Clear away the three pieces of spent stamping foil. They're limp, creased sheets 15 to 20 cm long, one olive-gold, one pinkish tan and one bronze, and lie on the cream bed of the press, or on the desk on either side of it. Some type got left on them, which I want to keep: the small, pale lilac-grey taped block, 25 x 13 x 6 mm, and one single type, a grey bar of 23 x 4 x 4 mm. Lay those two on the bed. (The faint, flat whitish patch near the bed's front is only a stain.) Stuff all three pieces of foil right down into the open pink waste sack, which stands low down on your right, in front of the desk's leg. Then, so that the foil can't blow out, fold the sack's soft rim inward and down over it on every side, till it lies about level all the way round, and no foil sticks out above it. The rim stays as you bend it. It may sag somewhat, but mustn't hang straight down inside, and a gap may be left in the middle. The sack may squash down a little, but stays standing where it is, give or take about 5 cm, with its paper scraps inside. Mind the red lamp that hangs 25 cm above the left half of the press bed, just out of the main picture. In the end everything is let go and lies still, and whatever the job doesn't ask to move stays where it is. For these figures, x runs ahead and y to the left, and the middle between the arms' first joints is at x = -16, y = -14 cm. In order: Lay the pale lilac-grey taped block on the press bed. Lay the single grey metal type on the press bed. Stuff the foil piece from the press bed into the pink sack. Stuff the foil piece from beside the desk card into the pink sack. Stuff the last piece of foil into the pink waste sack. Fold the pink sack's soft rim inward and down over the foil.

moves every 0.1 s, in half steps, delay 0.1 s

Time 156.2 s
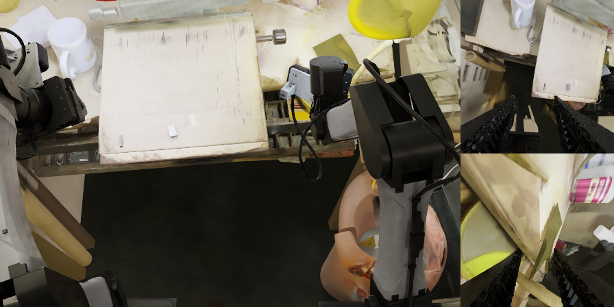C563 R553722406527552581514414550053 L435665349513588545593474525059

R496512495445520521505
R498512494444520523500
R496518495461516519500
R495526494477512513500
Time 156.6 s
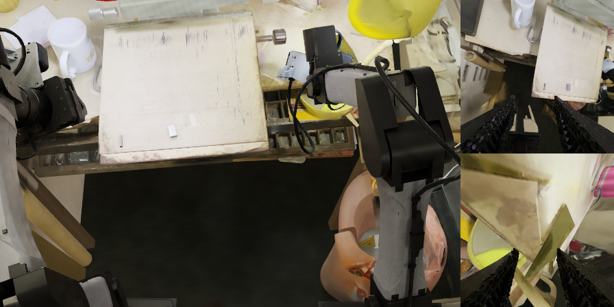C563 R552722407529573562525432569060 L435665349513588545593474525059

R493530495490506510500
R495536497492504506500
R496534495493504504500
R499528496494504502500
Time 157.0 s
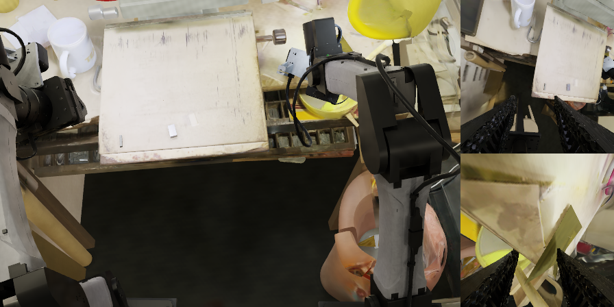C563 R551723406527577558530436571060 L435665349513588545593474525059

R495520494
R491516492
R483516483
R481516477
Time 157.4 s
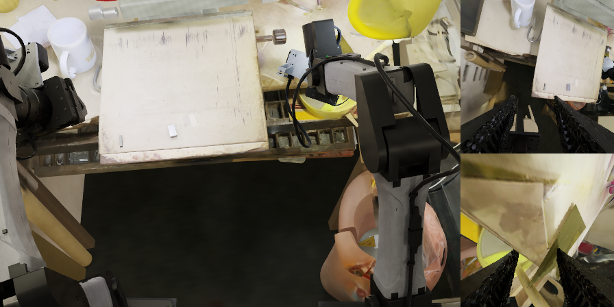C563 R551724406527577557531437571060 L435665349513588545593474525059

R481518477
R480514472
R483514470
R481512467
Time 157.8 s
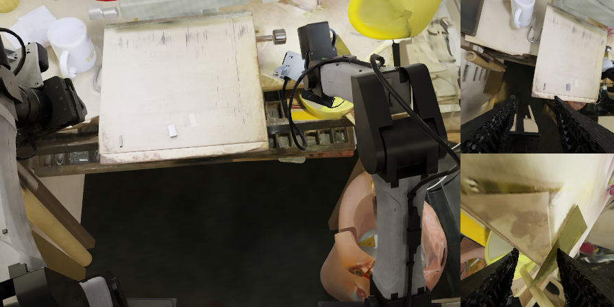C563 R549725405527577558532436570060 L435665349513588545593474525059

R483512467494500499500
R482512466492500499500
R485512466492500499500
R484512464492500499500
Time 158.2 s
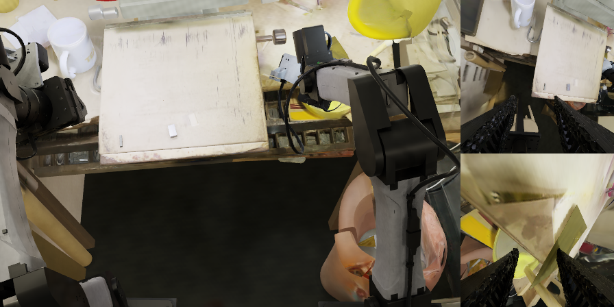C563 R547725404527577558532436570060 L435665349513588545593474525059

R484512464492500499500
R489512468493502498500
R493512472493502498500
R497512474493502498500
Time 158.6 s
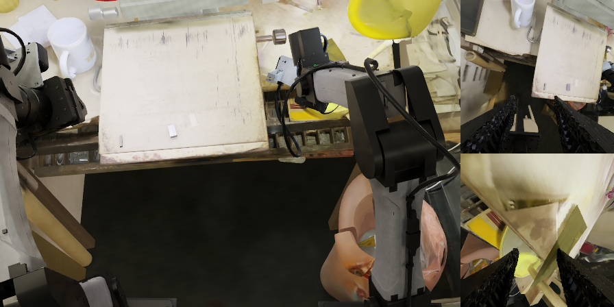C563 R546725403527577558532436570060 L435665349513588545593474525059

R497512474493500498500
R497510474493500498500
R497512477492500499500
R500512484493502498500
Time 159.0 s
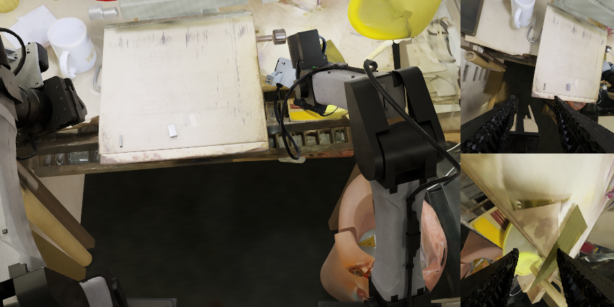C563 R545725401527577558532436570060 L435665349513588545593474525059

R501510486493502498500
R503508487494500499500
R504508489494500499500
R502508490
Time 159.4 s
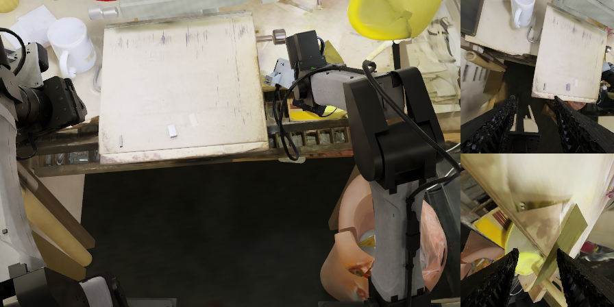C563 R545725401527577558532436570060 L435665349513588545593474525059

R504508492
R504508492
R504508492
R504508492
R502508493
R502508493
R502508493
R503506495
R503506495
R503498497
R502490499
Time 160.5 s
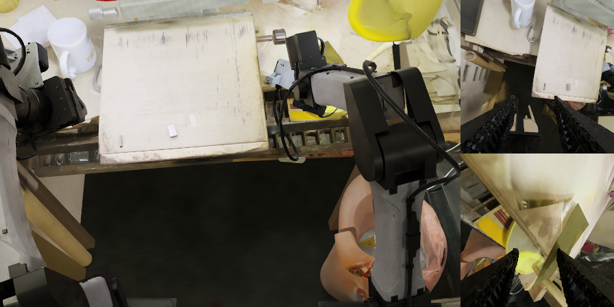C563 R545725400527577557532436570060 L435665349513588545593474525059

R502482499
R500476503
R505478509515494493495
R505478516531490488495
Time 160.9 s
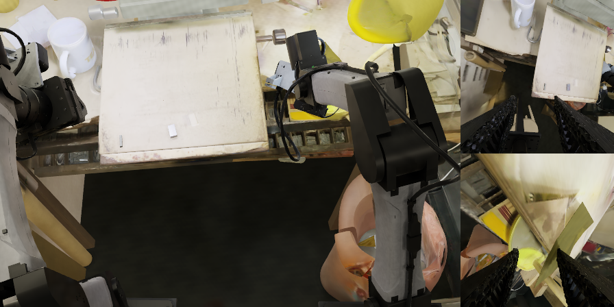C563 R545725398528579555531438572059 L435665349513588545593474525059

R509480521546484483493
R511478530556484480495
R510474538562482481492
R510470541563482479494
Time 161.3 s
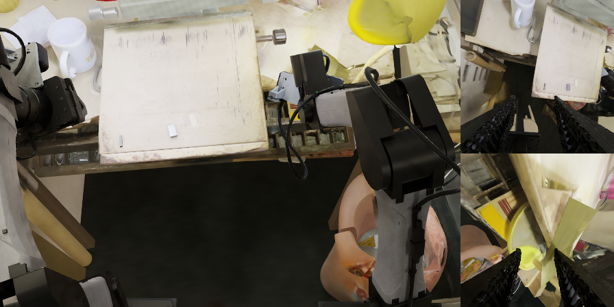C563 R547726396528568568523427564051 L435665349513588545593474525059

R509466542566482480492
R504448559577482484495
R503444557566488490500
R505444550552494494500
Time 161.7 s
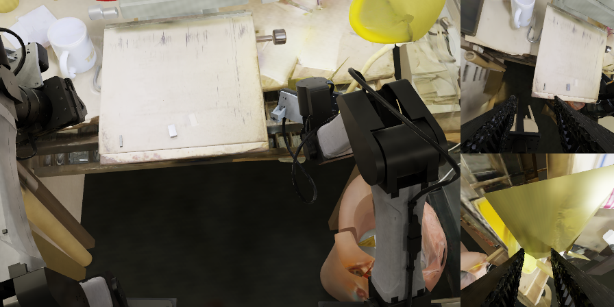C563 R548729396525552582510415552042 L435665349513588545593474525059

R506444542539498497500
R504446540533500499500
R504446540531502500500
R504446540531502503500
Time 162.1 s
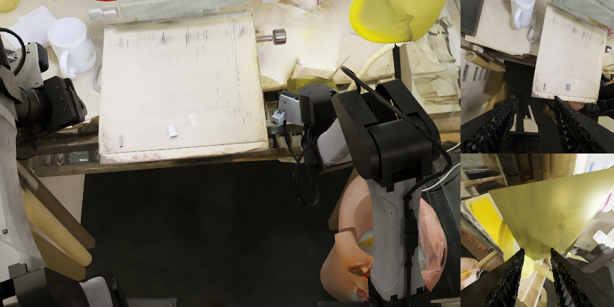C563 R548729397524547585506412547042 L435665349513588545593474525059

R505446537531504503500
R503448536529504504500
R501448533527502504500
R498448530524502504500
